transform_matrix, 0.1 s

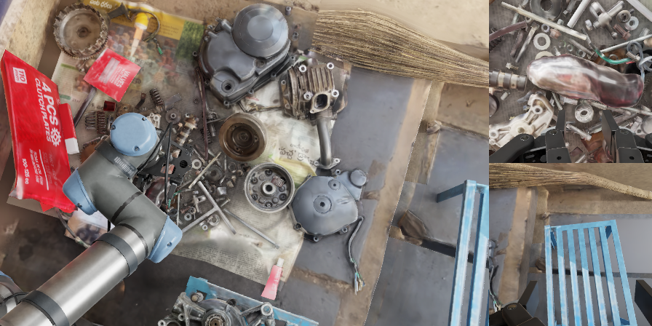R 370 -459 446, 50 1 -87, 2 -100 -1, 88. L 432 327 96, -4 0 -100, -100 6 4, 36. Camera 265 75 1532, 16 4 -99, 27 -96 0
right matrix: 0.869 0.017 0.495 0.370 0.012 -1.000 0.014 -0.459 0.496 -0.007 -0.869 0.446; gripper: 0.088
left matrix: -0.059 -0.998 -0.037 0.432 -0.998 0.059 -0.001 0.327 0.003 0.036 -0.999 0.096; gripper: 0.036

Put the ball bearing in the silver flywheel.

left matrix: -0.186 -0.982 -0.007 0.425 -0.983 0.186 0.003 0.354 -0.001 0.007 -1.000 0.093
